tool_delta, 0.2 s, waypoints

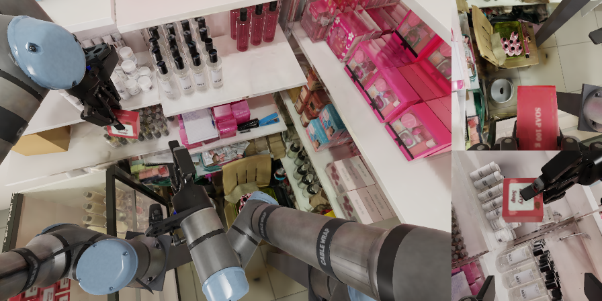R -154 451 200, -45 10 89, 30 -92 25, 88. L -291 439 287, 22 95 -20, 6 -22 -97, 33. Camera 937, -4 91 41, 100 5 0

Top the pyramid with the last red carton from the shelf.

R500500484500500500500 L398553531491503530467
